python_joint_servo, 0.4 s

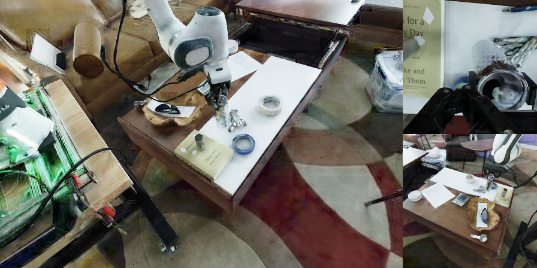R joints -17 56 1 -108 -4 166 62, 570 -162 171, 3 -2 -100, 97 26 3, 54. Camera 190 -613 746, 31 53 -79, 77 -63 -12
arm.servo_j([-0.296, 0.969, 0.017, -1.877, -0.077, 2.902, 1.076])
arm.gripper.move(0.054)

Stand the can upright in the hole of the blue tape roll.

arm.servo_j([-0.314, 0.827, 0.032, -1.994, -0.075, 2.840, 1.059])
